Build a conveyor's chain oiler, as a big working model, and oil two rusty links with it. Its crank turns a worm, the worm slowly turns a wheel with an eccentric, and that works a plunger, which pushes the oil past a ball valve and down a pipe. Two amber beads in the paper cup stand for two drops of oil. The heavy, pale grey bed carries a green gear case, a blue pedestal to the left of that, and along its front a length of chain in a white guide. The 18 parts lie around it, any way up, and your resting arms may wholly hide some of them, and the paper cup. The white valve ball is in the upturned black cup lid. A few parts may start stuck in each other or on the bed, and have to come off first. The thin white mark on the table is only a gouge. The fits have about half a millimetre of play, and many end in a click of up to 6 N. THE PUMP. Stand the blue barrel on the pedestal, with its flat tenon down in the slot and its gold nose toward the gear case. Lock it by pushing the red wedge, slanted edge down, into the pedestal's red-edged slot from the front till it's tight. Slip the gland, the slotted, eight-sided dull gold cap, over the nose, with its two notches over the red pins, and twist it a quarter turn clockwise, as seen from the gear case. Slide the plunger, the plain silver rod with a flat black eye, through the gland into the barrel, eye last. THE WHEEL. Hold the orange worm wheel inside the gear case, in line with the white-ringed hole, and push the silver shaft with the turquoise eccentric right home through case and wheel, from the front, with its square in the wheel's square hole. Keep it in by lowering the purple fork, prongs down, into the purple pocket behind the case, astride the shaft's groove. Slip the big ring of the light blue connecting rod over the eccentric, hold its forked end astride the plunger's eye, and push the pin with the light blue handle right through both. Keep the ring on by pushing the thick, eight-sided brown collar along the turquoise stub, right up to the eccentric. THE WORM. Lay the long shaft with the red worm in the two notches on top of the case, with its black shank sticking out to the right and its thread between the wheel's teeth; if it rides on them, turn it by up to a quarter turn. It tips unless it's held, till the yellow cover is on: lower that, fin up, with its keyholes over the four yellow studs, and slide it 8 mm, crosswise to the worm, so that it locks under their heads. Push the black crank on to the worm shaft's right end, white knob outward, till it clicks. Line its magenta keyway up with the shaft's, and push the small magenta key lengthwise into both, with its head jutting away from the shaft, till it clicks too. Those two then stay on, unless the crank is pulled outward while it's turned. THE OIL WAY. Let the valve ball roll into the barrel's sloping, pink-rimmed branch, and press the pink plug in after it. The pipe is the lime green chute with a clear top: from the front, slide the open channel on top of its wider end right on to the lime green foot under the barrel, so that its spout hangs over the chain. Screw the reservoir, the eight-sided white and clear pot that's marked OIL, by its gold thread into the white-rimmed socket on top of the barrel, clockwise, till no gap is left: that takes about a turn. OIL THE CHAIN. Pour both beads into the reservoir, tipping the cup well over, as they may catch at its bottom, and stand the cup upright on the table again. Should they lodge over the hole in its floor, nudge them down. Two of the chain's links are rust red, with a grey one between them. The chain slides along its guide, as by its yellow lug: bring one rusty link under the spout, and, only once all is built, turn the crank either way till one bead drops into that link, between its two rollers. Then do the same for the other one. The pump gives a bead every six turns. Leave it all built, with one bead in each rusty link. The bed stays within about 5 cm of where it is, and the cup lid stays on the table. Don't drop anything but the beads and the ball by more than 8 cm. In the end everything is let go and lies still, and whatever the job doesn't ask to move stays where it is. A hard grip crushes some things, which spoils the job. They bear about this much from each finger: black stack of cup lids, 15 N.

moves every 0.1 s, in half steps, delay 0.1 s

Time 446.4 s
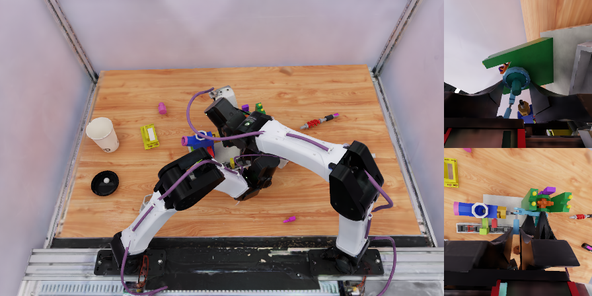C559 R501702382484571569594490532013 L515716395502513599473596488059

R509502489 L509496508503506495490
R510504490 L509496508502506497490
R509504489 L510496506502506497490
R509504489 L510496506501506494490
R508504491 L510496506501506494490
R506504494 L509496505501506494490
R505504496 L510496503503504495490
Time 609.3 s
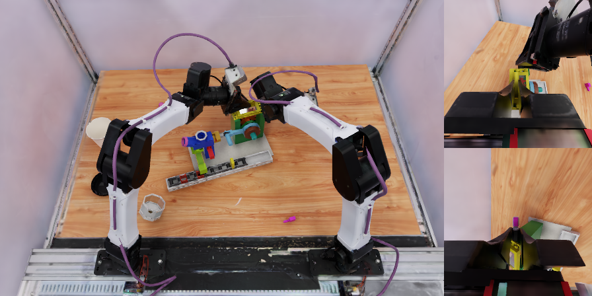C559 R535706410527571565522561424018 L517696407592530526527499404008

R503514495 L499502493494500499493
R503516495 L498502492494502499493
R503514495 L499502493494502499493
R503514495 L503502490494502499493
R503514495 L503502490494500499493
R503516495 L503502490494500499493
R503516495 L502502492494500499493
R503514495 L502502492494500499493
R503514495 L499502493494500499493
R503516495 L499502493494500499493
R503514495 L499502493494500499493
R503514495 L499502493
R503514495 L501502494
R503514495 L501502494
R503514495 L501502494
R503514495 L499502493
R503514495 L499502493
R503514495 L499502493
R503514495 L505512482492504502493
R503514495 L510522474489506503493
R503514495 L512524466485508503493
R503516495 L515526458483510502493
R503514495 L517526450480512503493
R503514495 L522528441477514503493
R503514495 L526532425471518502493
R503516495 L533534409467522502493
R503514495 L532534410467522502493
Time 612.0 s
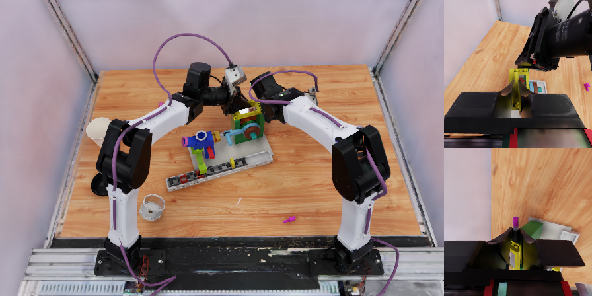C559 R535706410527571565522561424018 L517696407592529526528499404008

R503514495 L530534414467522502493
R503514495 L524528429471518502493
R503514495 L520526440476516502493
R503514495 L518522448478512502493
R503514495 L514520455483510502493
R503514495 L511518460483510502493
R503514495 L511516465486508501493
R503514495 L508516470487506502493
R503514495 L505514475489504503493
R503514495 L504512481492504502493
R503514495 L504510481492502502493
R503514495 L504512481492502502493
R503514495 L504512481492504502493
R503514495 L504512481492504502493
R503514495 L504510481492504502493
R503514495 L504510481492502502493
R503514495 L504510481492502502493
R503516495 L504510481492504502493
R503514495 L504510481492504502493
R503514495 L504512481492504502493
R503514495 L504510481492504502493
R503514495 L504510481492504502493
R503514495 L504510481492502502493
R503514495 L504510481492504502493
R503514495 L517516454483512502493
R503516495 L530522427473520499493
R503516495 L534524420470522499493
R503516495 L533524422470522499493
R503514495 L532524424472522500493
R503516495 L532524424472522500493
R503514495 L532524424472522500493
R503514495 L532524424470522499493
R503516495 L532524424470522499493
R503514495 L532524424472522500493
R503514495 L532524424472522500493
R503514495 L532524424472522500493
R503514495 L532524424472522500493
R503514495 L532524424472522500493
R503516495 L532524424472522500493
R503514495 L532524424472522500493
R503514495 L500500500500500500493
R503514495
R503514495
R503514495 L503500495
R503514495 L503500495500502500540
R503514495 L503500495500502500540
R503514495 L502500497500500500540
